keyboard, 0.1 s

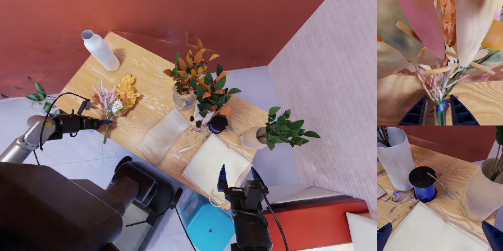R 188 583 -49, 7 59 81, 100 0 -8, 102. L -448 814 190, 57 79 24, 82 -51 -25, 25. Camera 850, 0 98 20, 100 0 0

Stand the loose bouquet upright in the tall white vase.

L> a1 r5 k1 l4 x25
